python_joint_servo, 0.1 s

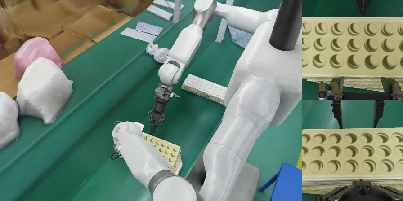R joints 22 74 -89 96 70 -22 -11, 327 209 113, -10 62 -78, 99 15 -1, 0. L joints -33 -4 93 -112 -20 23 49, 309 322 119, 5 -31 -95, -99 -15 0, 63. Camera 32 686 1031, 34 -55 -76, -85 -53 0
right.servo_j([0.386, 1.299, -1.549, 1.684, 1.225, -0.379, -0.196])
right.gripper.move(0.000)
left.servo_j([-0.581, -0.071, 1.625, -1.961, -0.357, 0.398, 0.858])
left.gripper.move(0.063)

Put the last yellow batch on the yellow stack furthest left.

right.servo_j([0.403, 1.278, -1.551, 1.703, 1.225, -0.379, -0.208])
left.servo_j([-0.588, -0.045, 1.621, -1.965, -0.341, 0.391, 0.882])
